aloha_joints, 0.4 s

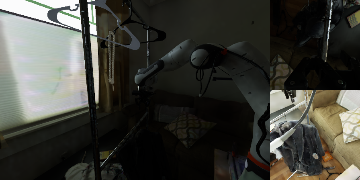R joints -3 33 -13 -89 8 121 59, 678 -163 487, 0 0 -100, 97 23 0, 50. Camera 198 589 824, 59 -79 -19, -80 -60 0
[-0.051, 0.571, -0.225, -1.555, 0.139, 2.108, 1.021, 0.59]

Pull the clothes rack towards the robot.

[-0.048, 0.623, -0.220, -1.591, 0.157, 2.192, 1.014, 0.45]
